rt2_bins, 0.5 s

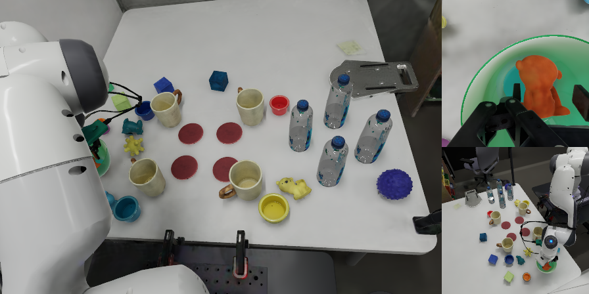R 469 430 59, -14 7 -99, -87 48 15, 61. Camera 16 -196 856, 53 18 -83, 8 -98 -17

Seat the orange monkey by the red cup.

0 127 129 118 128 128 128 77
